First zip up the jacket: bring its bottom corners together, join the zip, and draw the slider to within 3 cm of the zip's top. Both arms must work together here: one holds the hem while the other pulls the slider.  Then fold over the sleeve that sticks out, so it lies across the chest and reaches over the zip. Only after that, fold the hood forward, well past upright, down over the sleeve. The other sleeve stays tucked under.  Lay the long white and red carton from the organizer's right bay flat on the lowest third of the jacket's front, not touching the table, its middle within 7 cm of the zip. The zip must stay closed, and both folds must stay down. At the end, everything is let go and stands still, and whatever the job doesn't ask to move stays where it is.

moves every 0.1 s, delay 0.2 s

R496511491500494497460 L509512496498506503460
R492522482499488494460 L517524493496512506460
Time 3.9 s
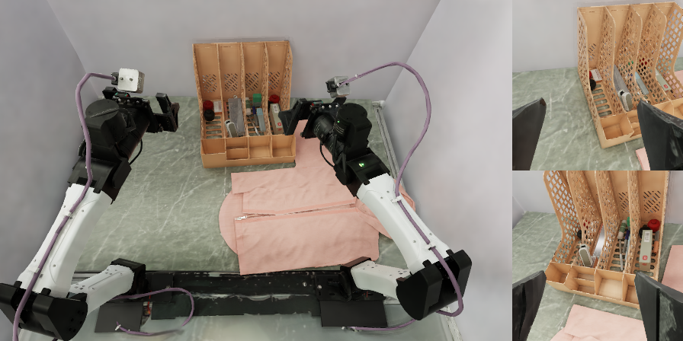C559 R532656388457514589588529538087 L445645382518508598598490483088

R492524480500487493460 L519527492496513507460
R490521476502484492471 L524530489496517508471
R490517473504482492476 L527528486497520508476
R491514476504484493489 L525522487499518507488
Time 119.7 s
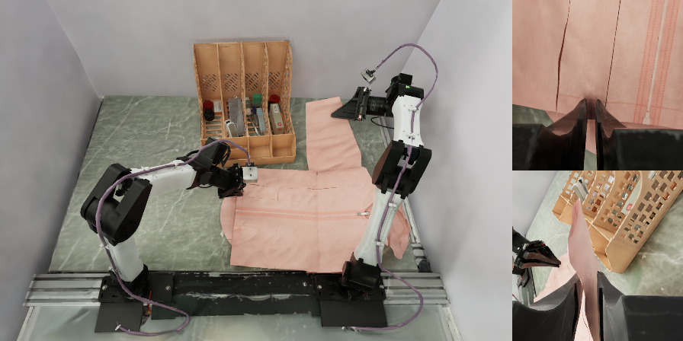C559 R568692417409526531540571558014 L498729366574567509509503400006

R526518466519492475500 L492509495496499504495
R528522466519492473500 L492510494496499504495
R530524467519492471507 L492510494496499504495
R533526468520492469500 L492510494496498504495
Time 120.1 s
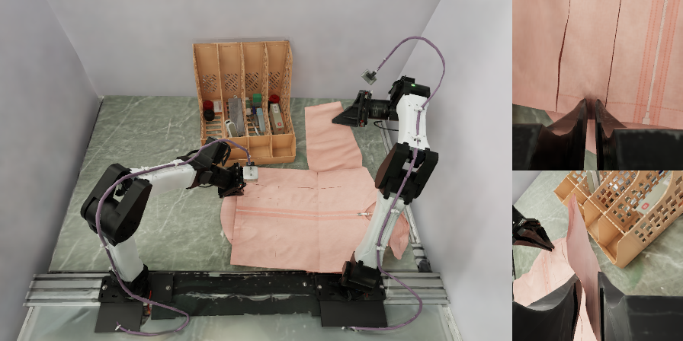C559 R566687408408527528539556573015 L498728366574566509509503400006

R536530469519491467500 L492510494496498504495
R537534470518491465507 L492511494496499504495
R538539470516490463500 L492510493496499504495
R538542470514489462500 L492511493495499504495
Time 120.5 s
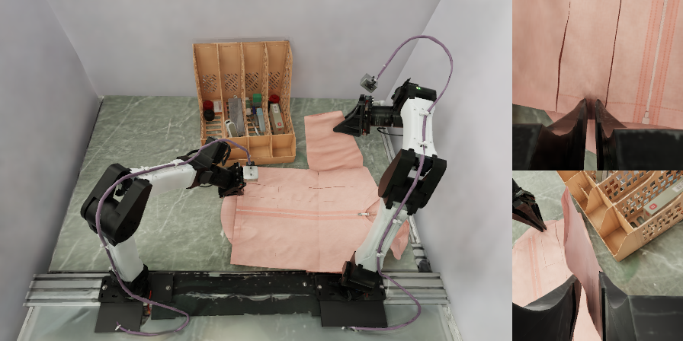C559 R566683397409533526536530588017 L498728366574566509509504400006

R538541470514489462507 L492511493495499504495
R533538471513488466500 L493509494496499503495
R523534469511487472507 L499504498
R514530468510485476500 L505500502501501497495
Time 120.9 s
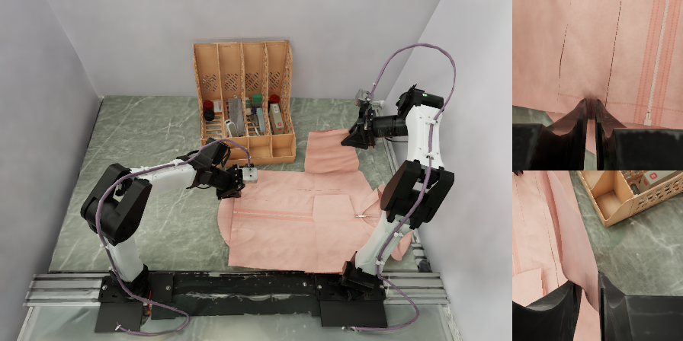C559 R572688388420555526532501595015 L495731364570571507511500401006

R511535466509485477500 L506500502502501497495
R510539464508484478500 L506500502502501497495
R510544463509486478500 L505499502502501497495
R509547466509488480500 L505499501501501497495
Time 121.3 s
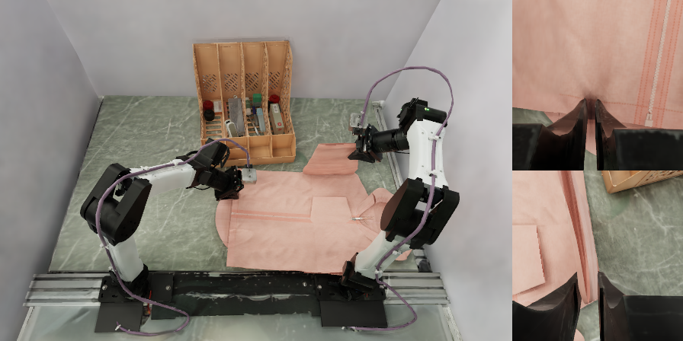C559 R576692379431568527520482596015 L494731364569572507511499401006

R507543476506491485500 L504499501
R508542484506495488500 L504499500
R508540490506498490500 L503498499
R506541489505500492500 L502498498
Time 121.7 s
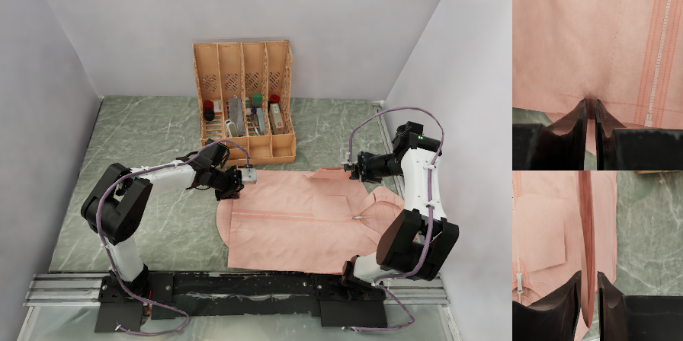C559 R577700366443577529502466594014 L495732364570571508512500401006

R506534492504501493500 L502498497
R507526498503501495500 L502498497
R506525500503502497500 L502498497
R505525499501503498500 L502498497
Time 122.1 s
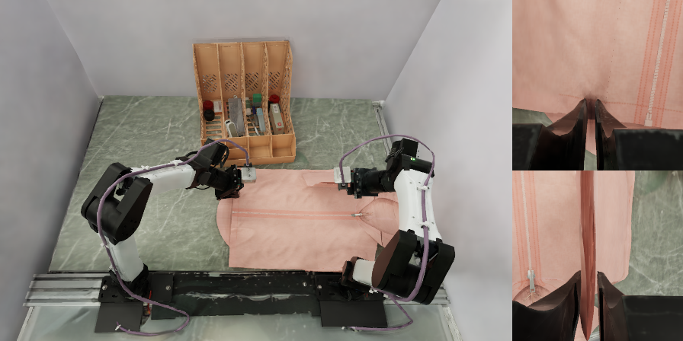C559 R578708361450579535498459591014 L494732365570570509513500401006

R504525497501503499500 L502498497
R504522498501504499500 L502498497
R504522498501505500500 L502498497
R504522498501505500500 L502498497
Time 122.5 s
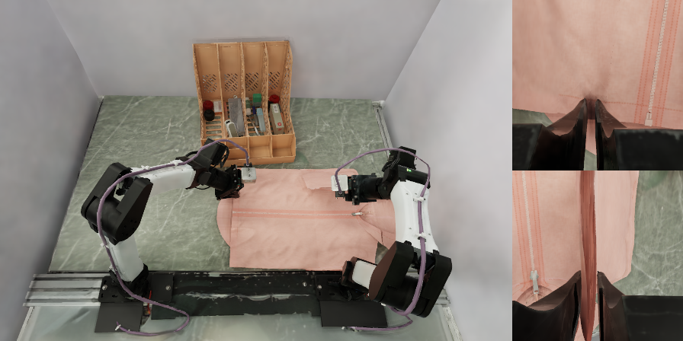C559 R578710360452579539497454589014 L494732365571570509513500401006

R504521499499505501500 L502498498
R504518501498504501500 L501498498
R504516501496504502500 L501499498
R503516501495503502500
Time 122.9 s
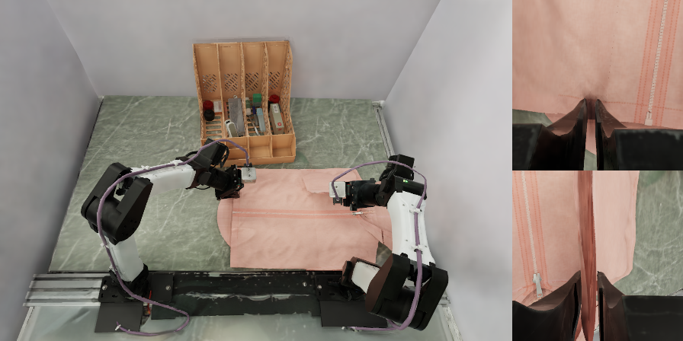C559 R578712359455577545498449586014 L495732365571570509512500401006

R503516500495503503500
R503516500495503503500
R502515499495502502500
R500511500496501502500
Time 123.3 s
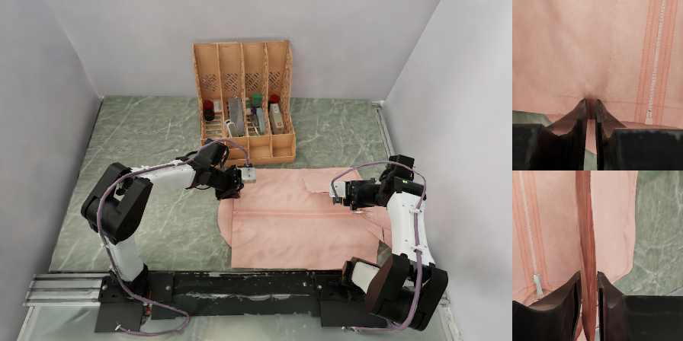C559 R579713359456577545499449586014 L495731365572569508512499401006

R499504501
hold
hold
hold
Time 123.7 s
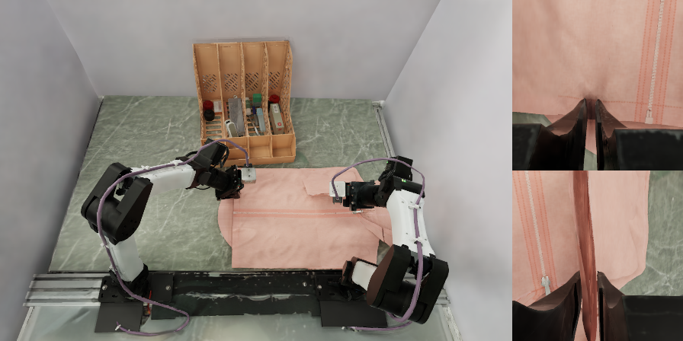C559 R580717359455579543501453588014 L495731365572569508511499401006

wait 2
R500502496500502501540
R501506492499504502540
R501511487498505502540 L499500502
R500513482496507504535 L497500506501497502495
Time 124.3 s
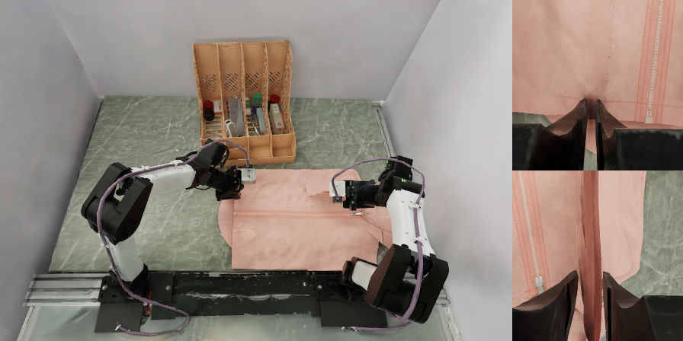C559 R580717359456578544501452588038 L496731363572569506509499400006

R501513482496508504530 L497500506501497502495
R501512482496508504516 L497500506501497502495
R501512482496508504500 L497500506501497501495
R500513482495508505500 L497500506501497501495
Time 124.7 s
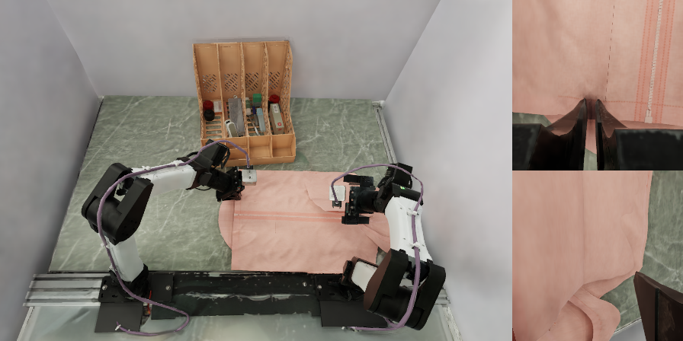C559 R580720357457578545505453588086 L496731363572569505509498400006

R508510483493512509500 L497500506501497501495
R516508483490516514500 L498500505
R524504485486519516500 L498500504
R523500485483519518500 L499499504
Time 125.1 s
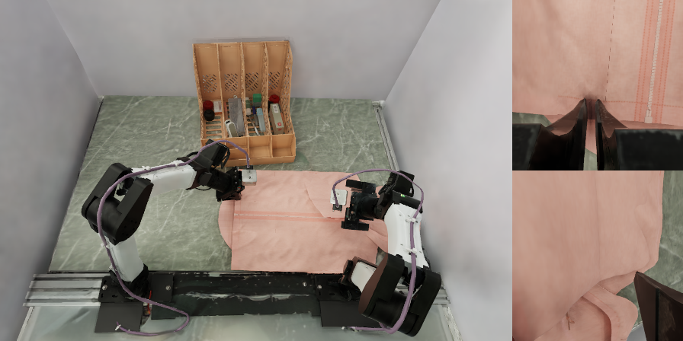C559 R583723353459578547516455588086 L496731363572569505509498400006

R524487492483517513494 L499499503
R525479496481516508494 L500499503
R526476501478512501489 L500498502
R529479502473509494493 L501498502
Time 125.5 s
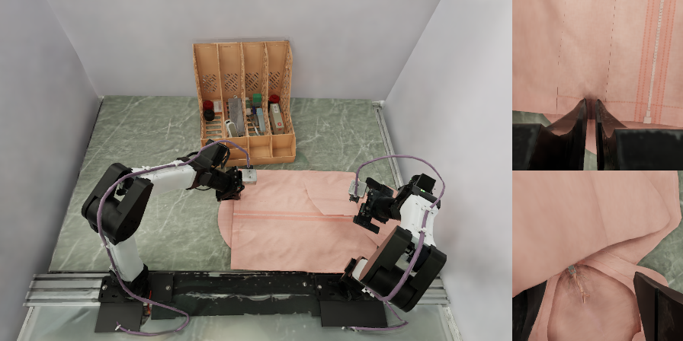C559 R594724352459579546538469587083 L495732363571570506510499401006

R532486501470507489495 L501498502
R533492499469506486500 L501498502
R536502497471507483500 L501498502
R539510496474507481500 L501498502
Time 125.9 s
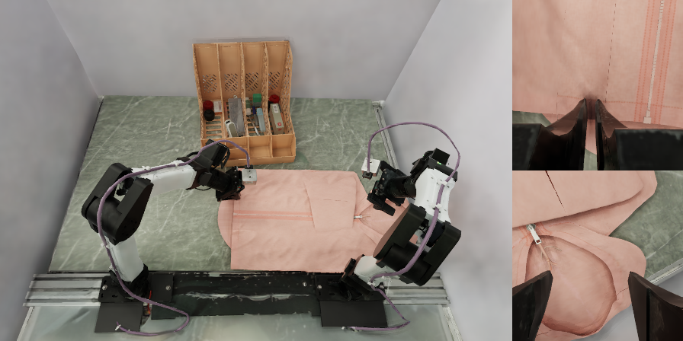C559 R605717359467588536543480588074 L495732364571570507511498401006

R530510491479506485500 L501498502
R531509494482505484500 L501498502
R531506497484504484500 L501498502
R531505501486503484500 L501498501
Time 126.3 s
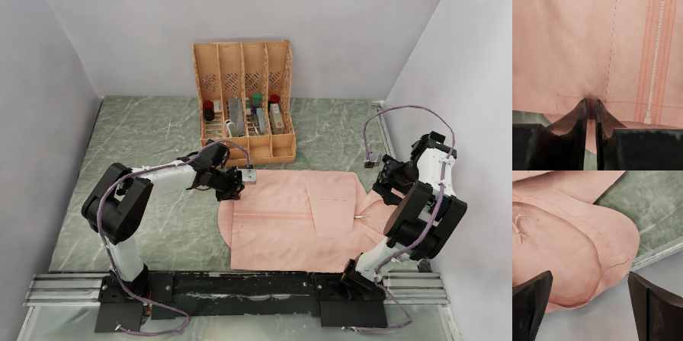C559 R614720362482597519545491589074 L495732364571570507511498401006

R523503498488503487500
R521502497490503488500
R519499497491503489500
R519498500492502490500
